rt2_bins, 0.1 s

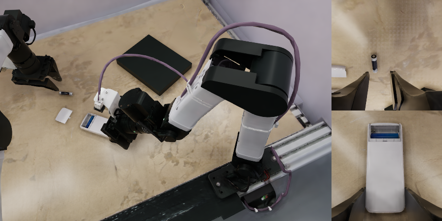R 264 -32 21, 59 60 -55, 72 -69 1, 54. L 479 87 52, 8 -5 -100, 87 -49 10, 35. Camera -133 -23 731, 48 -20 -86, -41 -91 -1

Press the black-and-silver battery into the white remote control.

0 128 128 128 128 128 128 221 127 129 126 128 129 128 158
